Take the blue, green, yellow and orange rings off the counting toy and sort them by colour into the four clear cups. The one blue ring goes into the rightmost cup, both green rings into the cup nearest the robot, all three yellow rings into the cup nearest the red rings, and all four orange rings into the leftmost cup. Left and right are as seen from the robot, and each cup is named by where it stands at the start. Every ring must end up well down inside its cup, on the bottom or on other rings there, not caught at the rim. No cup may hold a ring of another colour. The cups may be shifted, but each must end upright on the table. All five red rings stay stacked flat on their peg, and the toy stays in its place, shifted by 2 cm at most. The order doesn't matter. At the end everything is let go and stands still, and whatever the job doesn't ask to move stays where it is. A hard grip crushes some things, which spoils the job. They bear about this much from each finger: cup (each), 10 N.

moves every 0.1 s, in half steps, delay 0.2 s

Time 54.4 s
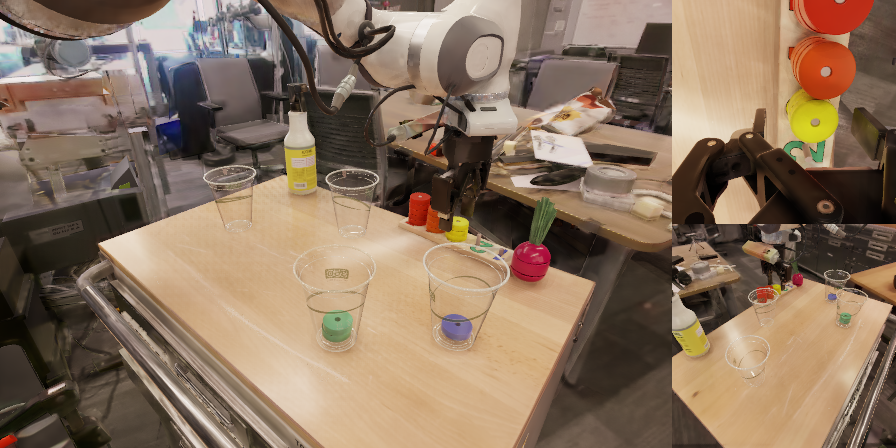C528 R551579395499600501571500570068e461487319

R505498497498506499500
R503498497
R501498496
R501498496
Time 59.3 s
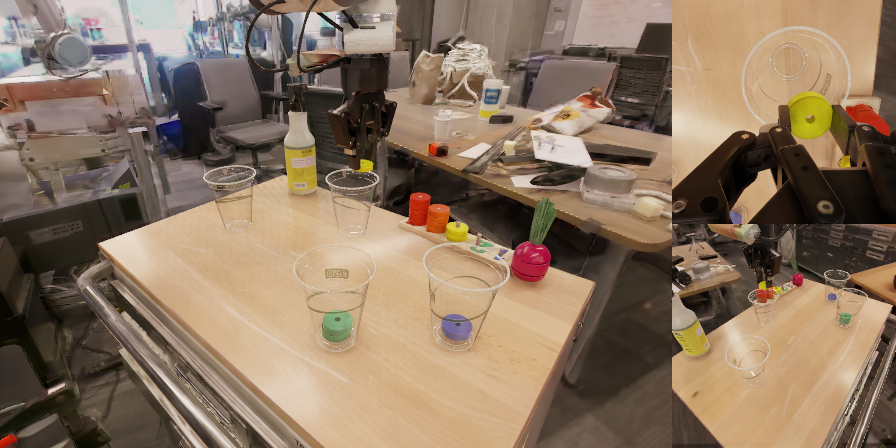C528 R509555404498600498573503568036e439456314

R487494502
R489494503
R489494503
R495492503
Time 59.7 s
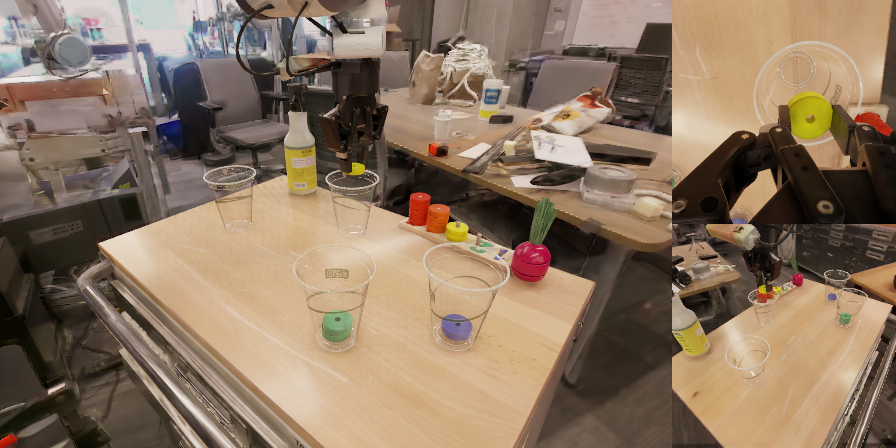C528 R506556405498600498573503568036e437455314

R499492502
R504490499
R506488500
R506488500
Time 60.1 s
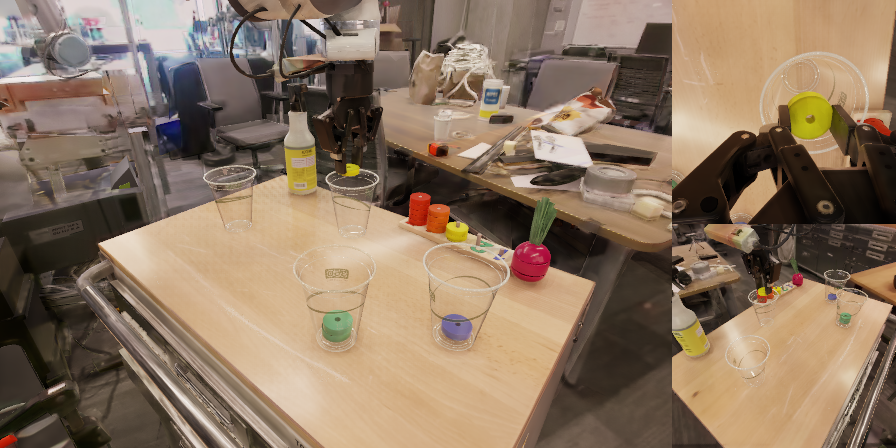C528 R505557405498600498573503568036e437454314

R508488500
R506490500
R505494497
R503498497
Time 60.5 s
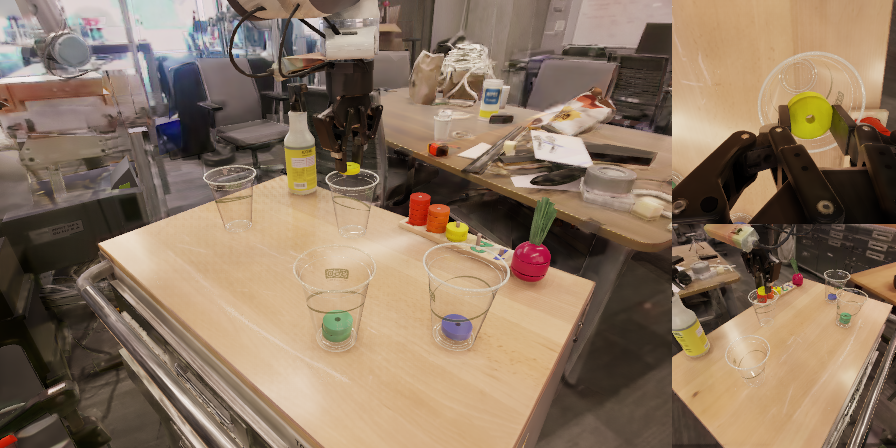C528 R505556405499600500573501568036e436454314

R503500497
R503502497
hold
hold
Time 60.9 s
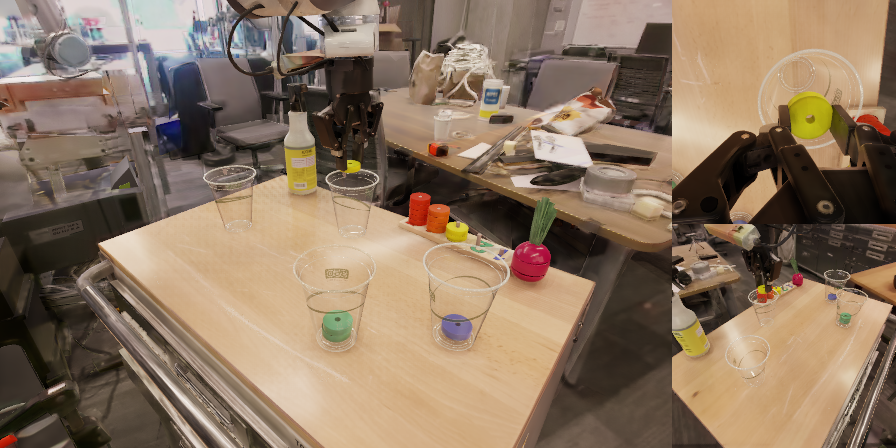C528 R505555405500600500574500568036e436453313

hold
hold
hold
hold
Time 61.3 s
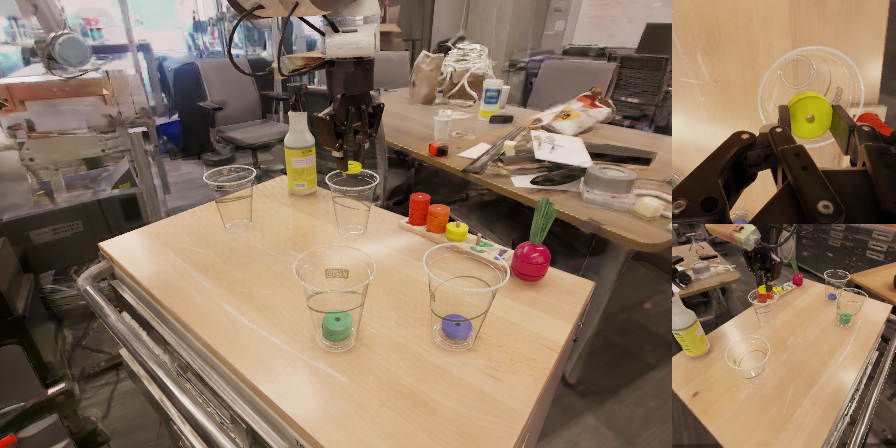C528 R505555405500600500574500568036e436453313

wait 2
R503520505
R504540507
R505560510
R505578512
R505578512
